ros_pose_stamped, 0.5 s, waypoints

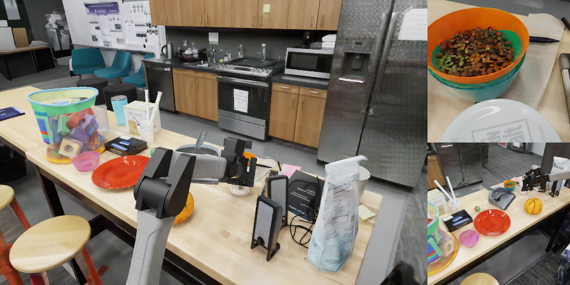R 564 5 45, 83 15 -54, 18 -98 0, 70. Camera -201 -324 612, 79 44 -44, 47 -88 -3
pose: {position: {x: 0.5637, y: 0.0051, z: 0.0452}, orientation: {x: -0.874, y: -0.076, z: -0.477, w: 0.044}}
gripper: {position: 0.0702}

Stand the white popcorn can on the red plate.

pose: {position: {x: 0.5608, y: 0.0254, z: 0.0971}, orientation: {x: -0.871, y: -0.077, z: -0.483, w: 0.044}}
gripper: {position: 0.0289}
